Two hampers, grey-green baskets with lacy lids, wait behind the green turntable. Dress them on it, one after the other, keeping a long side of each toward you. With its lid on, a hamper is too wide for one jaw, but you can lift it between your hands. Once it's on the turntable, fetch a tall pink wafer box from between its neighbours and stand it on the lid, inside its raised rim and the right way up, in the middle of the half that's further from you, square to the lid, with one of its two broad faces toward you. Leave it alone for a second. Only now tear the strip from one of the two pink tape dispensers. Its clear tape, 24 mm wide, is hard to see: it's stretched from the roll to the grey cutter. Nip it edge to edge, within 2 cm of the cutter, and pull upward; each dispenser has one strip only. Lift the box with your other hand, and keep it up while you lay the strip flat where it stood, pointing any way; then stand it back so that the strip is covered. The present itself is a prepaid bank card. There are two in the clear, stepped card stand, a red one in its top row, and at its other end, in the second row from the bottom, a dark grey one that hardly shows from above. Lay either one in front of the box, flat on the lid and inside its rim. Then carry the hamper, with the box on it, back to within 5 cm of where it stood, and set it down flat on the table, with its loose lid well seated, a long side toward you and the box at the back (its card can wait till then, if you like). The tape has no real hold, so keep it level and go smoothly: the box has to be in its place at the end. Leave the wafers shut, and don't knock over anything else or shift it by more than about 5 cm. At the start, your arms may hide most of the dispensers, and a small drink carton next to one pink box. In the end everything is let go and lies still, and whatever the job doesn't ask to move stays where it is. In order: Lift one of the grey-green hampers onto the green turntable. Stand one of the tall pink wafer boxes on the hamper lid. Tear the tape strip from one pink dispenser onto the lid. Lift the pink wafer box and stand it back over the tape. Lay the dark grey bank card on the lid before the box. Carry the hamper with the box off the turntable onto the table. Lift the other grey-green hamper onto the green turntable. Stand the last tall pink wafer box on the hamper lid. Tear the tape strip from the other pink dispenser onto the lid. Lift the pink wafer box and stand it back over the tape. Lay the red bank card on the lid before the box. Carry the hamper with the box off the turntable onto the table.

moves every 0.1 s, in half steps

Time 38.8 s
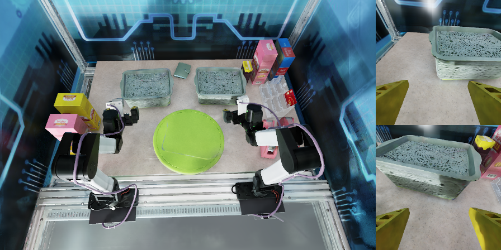C561 R562714394480546587597494525094 L430711390498537593600494504094

R478478495496500509500 L500490491497510512500
R457456489493500516500 L501480483494518524500
R421424495488500527500 L504464477490532542500
R393392509488500536500 L508448477489544554500
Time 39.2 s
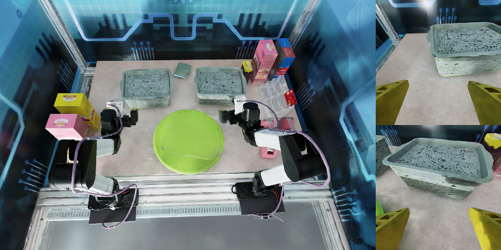C561 R553709392473548584596503529094 L430708387501540592600505497094

R379392529484506541460 L518448490483556562460
R377412534475508541460 L525450503481564566460
R377440550469510541474 L531460510476568568475
R377462563464510536495 L533470509474570567495
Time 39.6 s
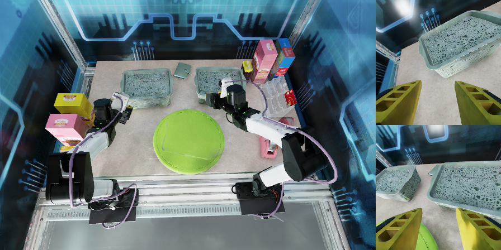C561 R533692398462545581592523531052 L431701389510547588591531473053

R377482574462510536500 L533476510474572567500
R374484579464510536500 L534482513472572566500
R371492587464508536500 L531496514470572566500
R368500588463506538500 L532502512469572565500
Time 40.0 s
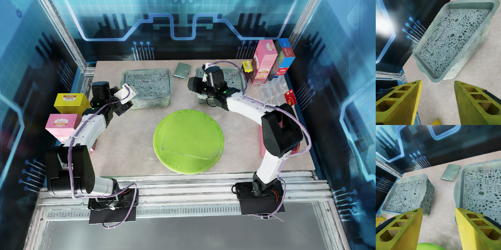C561 R510689415455551573587545521050 L434694395518562576560555441051

R372518585461502537500 L531508510469570563500
R377536578459500538500 L532514508471570559500
R401558559461498533500 L524536500476558548500
R420574541464498527500 L513554495480546539500
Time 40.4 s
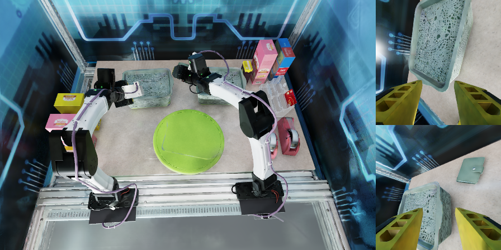C561 R493695430447554565577562511050 L438696399521575563523559422051

R450576515474498519500 L506564487486530527500
R467566505483498512500 L503558493490518517500
R478534499491498509500 L501538494496510509500
R481510503499498508500 L502528496498506505500
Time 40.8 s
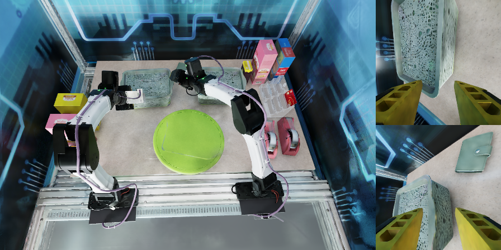C561 R489705431445558560575567504050 L439703397520580556511555418051

R483504503501498507500 L500516500
R483504503502498505500 L500508504
R485504504502498505500 L501508503
R485506504 L501508503
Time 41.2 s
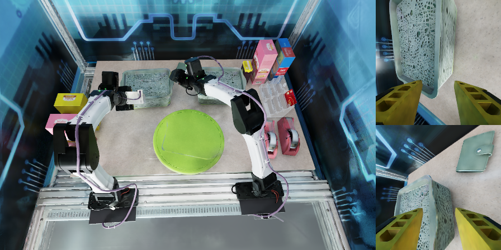C561 R489705431444558560574568504050 L439703397520580557510556418051

R486504502 L502508501
R488502501 L502508501
R493496501 L502504501
R497492503
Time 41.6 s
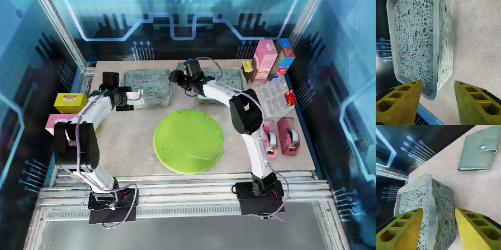C561 R487706431443557559573568504050 L439704397520580556509556417051

R498492504
R501494503
R501496503
R501496503
R501496503
R501496503
R501496503
R501496503
hold
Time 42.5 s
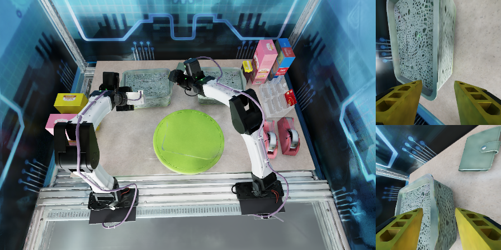C561 R487705431443556560572569505050 L439704397520580556509556417051

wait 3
R495508498 L499506502
R488518497 L499512506
R479530497 L499524513
R472540494 L500532515
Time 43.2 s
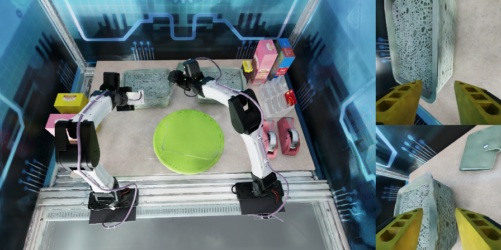C561 R486708431442556559572569505050 L439706399520580556509555417051

R468538492 L501536518
R472530494 L501536518
R484514502 L500530515
R493502506504504500500 L501526513
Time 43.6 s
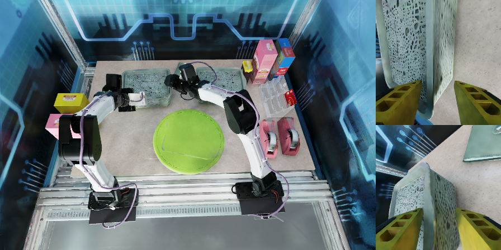C561 R482712429441557558572569506050 L439712401520581556509555417051

R498504504 L500514509
R501504503 L500508504
R499504502503504499480 L499506502500500500480
R497504501503504499480 L499506502500500500480
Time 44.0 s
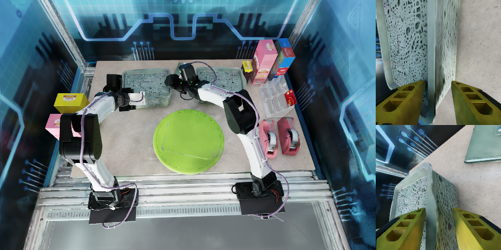C561 R481711430440555559571570507036 L439712403520579558509557418037

R497506501501504498474 L499508502497500501470
R502514501498504495484 L497514497494500499479
R503516499497504497475 L497512497494500499476
R502516496495502496476 L499510497494500499482
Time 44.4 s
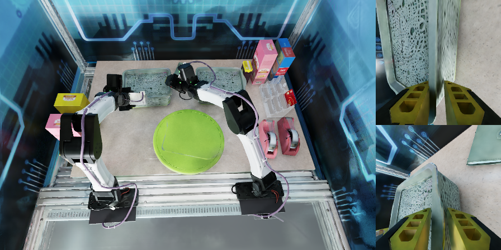C561 R480710430441554560571570508024 L439712403519579558508558419019

R502516496495502496477 L499510497494500499482
R502516496497502497477 L499510497494500499482
R502516496 L497510497
R503498499499500493490 L500490500
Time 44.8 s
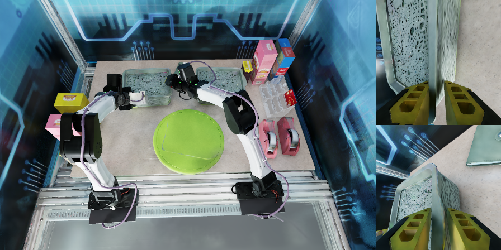C561 R481710431442554561572569507024 L439712404520579558508558419019

R504478502502500490490 L502470501495500498490
R501458503503500493490 L504452506501502498490
R499440502505500498490 L504432511508502497490
R501404503509500504490 L509398515515502496490
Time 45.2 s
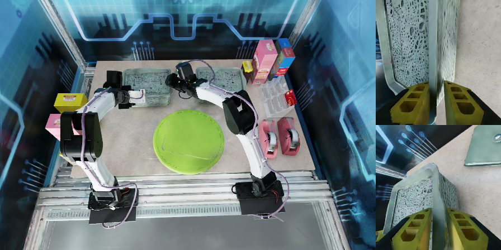C561 R481710430445558560575566506021 L439711404519581555507555417019

R501370503514498508490 L512366517522502495490
R507334494514498508490 L516332507523500493490
R514306484514498508490 L521306496524500491490
R531298461514498508490 L536298473525500489490
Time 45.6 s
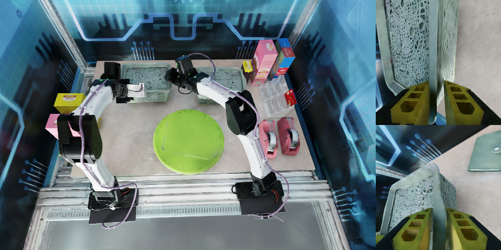C561 R481699430445557561575565506020 L439698404517582554505554416018

R543302443514498508490 L549304454523500488490
R561342413509498509490 L568342423519500487490
R574386393506498507490 L579380402516500485490
R584428373501498507490 L591420381511498485490
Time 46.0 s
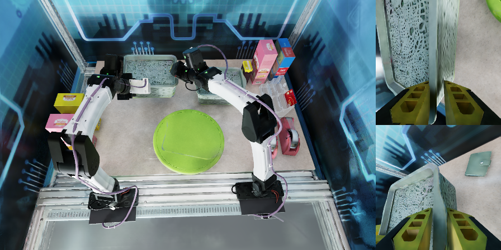C561 R491681419447556564576564507020 L448681393518580557504557418018

R583446369503498508490 L595438376512496483490
R582452368504498511490 L595444376513496482490
R580448371508498512490 L594442380515496482490
R577448372509498513490 L594444380515494481490
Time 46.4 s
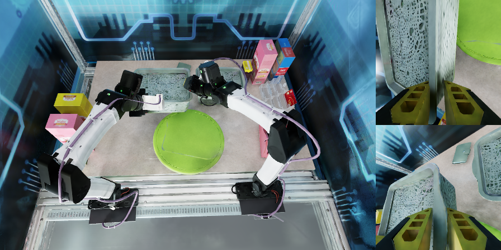C561 R506679398448559562577563505020 L463680372519582554504555416018

R577452372509498513490 L594448380515494481490
R575454372509498513490 L594450380514494478490
R575456372509500515490 L594452380513494477490
R574462375507500514490 L592460384512494474490
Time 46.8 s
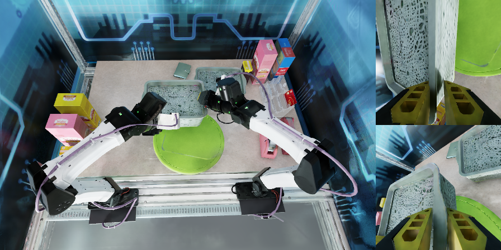C561 R518677381447557563577564507020 L476677355518581556503557418018

R570470378507500514490 L591468385510494474490
R557488398506500516490 L580486406507494475490
R546506418506502516490 L569500426505492474490
R527526449503502517490 L552522458505490474490
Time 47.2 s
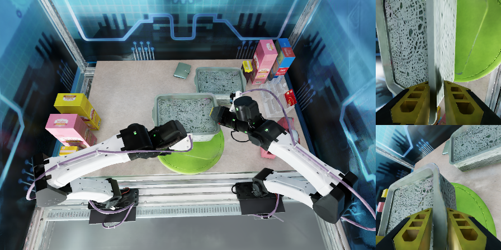C561 R530678362447555564577564508019 L488679336520580557501558419018

R512540468504502515490 L543536478506490472490
R503542484504502515490 L532540492505492474490
R499538493504502515490 L525538503505494478490
R499518497505502513490 L520518505505494480490
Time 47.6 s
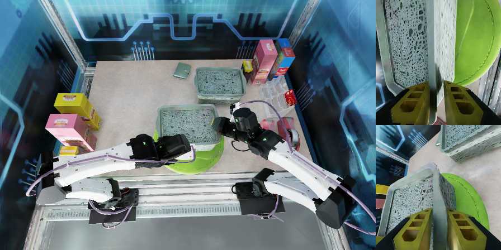C561 R532690358448558562577563506019 L490690332520581555503555417018

R499504497503502512490 L515504505504496482490
R502496496502502510490 L513496501502496486490
R502500495500502509490 L509500500499496487490
R508504493499502506521 L506504492498496490523
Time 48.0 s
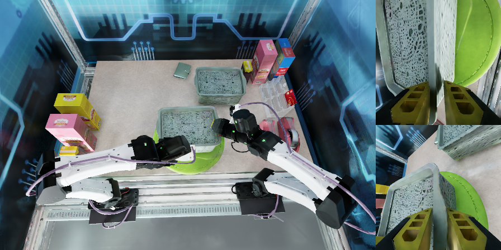C561 R532692358448559561578563505020 L490692332520582554503554416020

R513510491498502505521 L504510486495498491523
R515498491498502505540 L502498486497498492540
R516492490498500504523 L499490487497496492523
R516492490498500504512 L499488488499496493513
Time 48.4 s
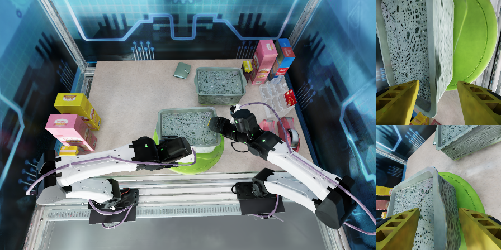C561 R533692359448559562577564503061 L491693330521582553503553415061

R512492488 L497488492499496493500
R510492487 L495488496501496494500
R510492487 L495488498501496494500
R508492488 L495488498501496494500
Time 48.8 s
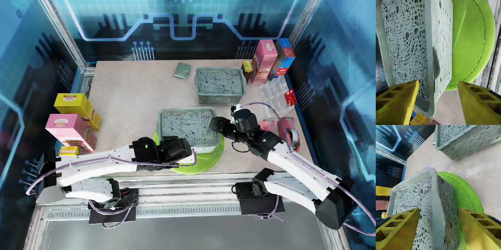C561 R533692358448559562577564503061 L491693330521583552503553415062

R509490489 L495488498500496496500
R507492490 L495488498
R505498494 L496488498
R502502496 L498486499
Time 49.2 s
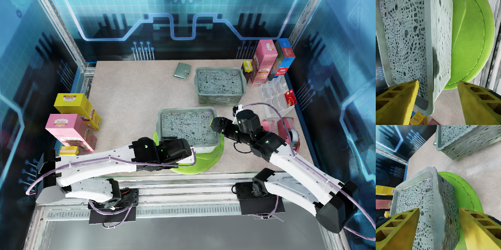C561 R534691357447559562576565503061 L490693329521583552505552415062

L500486500
L501488503
L504492502
L501496503
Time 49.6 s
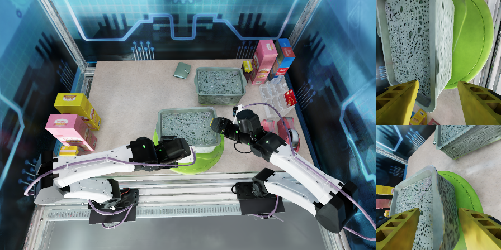C561 R534691357447559561576565503061 L490691329522582552506553415062

L501500503
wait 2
R505492502 L500494500
R509484504 L500488500
R519464506 L501484498
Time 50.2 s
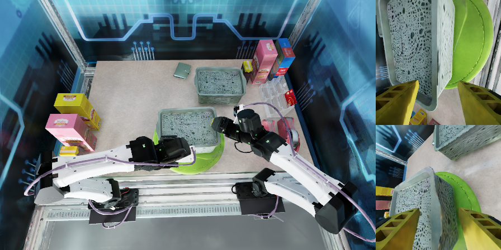C561 R535690358448559561576565501061 L491690329522582553506553415062

R525446507 L499484497
R532430512506496496500 L497490497
R534428511506494492500 L496498498
R547448532512494483500 L496502498
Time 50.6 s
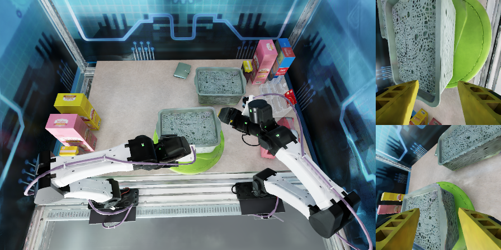C561 R541677362450556566575566502061 L491688329523582553506553415062

R558468552515496476500 L496504498
R574502584521498468531
R581522607524498462531
R586520625532496462517
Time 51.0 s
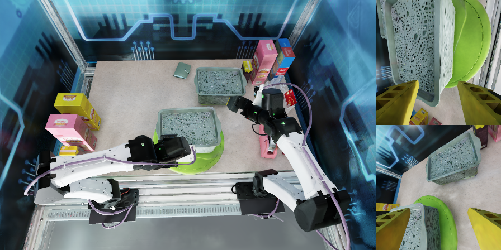C561 R556679375463559572584554499091 L491688329522582552506553415062

R586506640541494462500
R586494646548492462500
R588486651550492461500
R590478655552492462500
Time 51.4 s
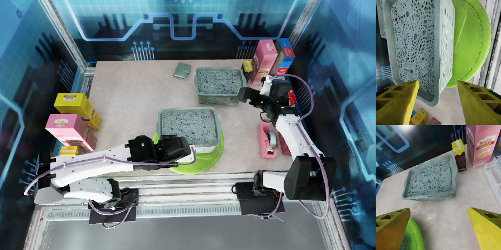C561 R573686395474557578592539502091 L491688329522582552506552415062

R593470658555494461500
R593470658556496459500
R594472656556496459500
R594472652553498460500
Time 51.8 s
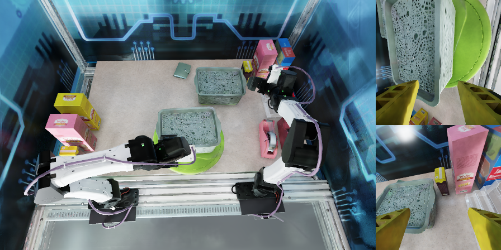C561 R588689415483547586597525505091 L491688329522582553506553415062

R595472648553500460500
R580470628547500464500
R567472609542498466500
R537470569531498475500
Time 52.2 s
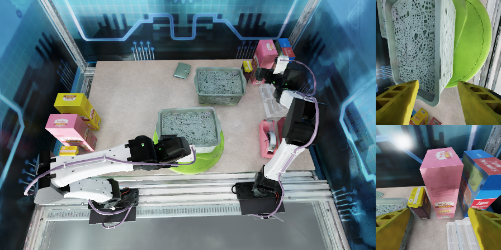C561 R603690437492533594600508506091 L491688329522582553506553415062

R516472538523496482500
R501478518516496490500
R500486515512496492500
R499490513511496494500
